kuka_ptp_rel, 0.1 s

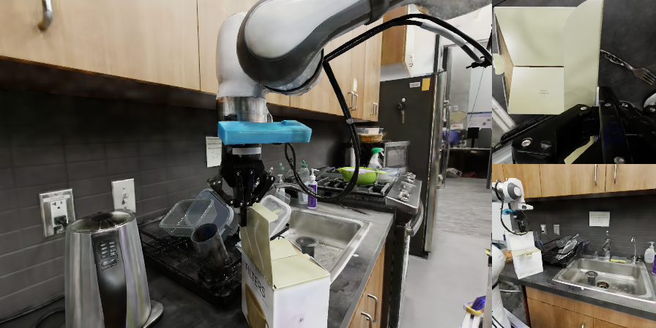R joints 2 -22 30 -132 11 113 47, 373 257 244, 0 1 -100, 38 92 1, 0. Camera 51 539 401, 73 -67 -12, -68 -74 -2

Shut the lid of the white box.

PTP_REL {A1 0.07, A2 -1.57, A3 -0.98, A4 -2.51, A5 0.47, A6 0.86, A7 -1.69}
GRIP(0.3)
